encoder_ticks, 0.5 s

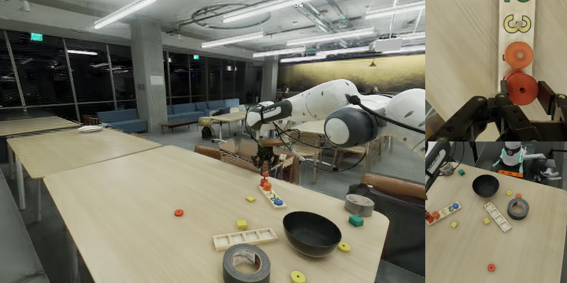R joints -18 55 -13 -55 12 100 8, 680 -297 82, -14 10 -99, 61 80 0, 36. Camera 189 554 508, 69 -68 -26, -71 -71 -1
1848,2674,1904,1426,2190,3191,2142,36

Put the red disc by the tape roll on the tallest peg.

1848,2684,1904,1419,2192,3223,2144,20
